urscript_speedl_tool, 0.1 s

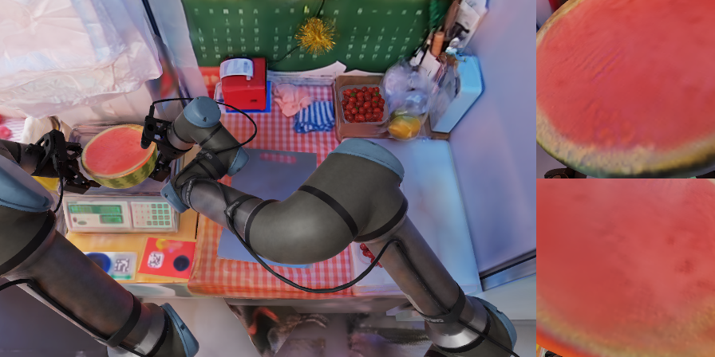R -327 972 517, -61 80 0, 1 0 100, 88. L -479 966 489, 60 77 22, 34 0 -94, 88. Camera 977, 0 90 43, 100 0 0

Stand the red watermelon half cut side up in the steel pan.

speedl(in_tool([0.025, 0.037, 0.043, 0.02, 0.03, -0.05]), a=5) # right
rq_move(0) # right
speedl(in_tool([-0.035, -0.036, -0.005, 0.04, 0.02, -0.08]), a=5) # left
rq_move(0) # left
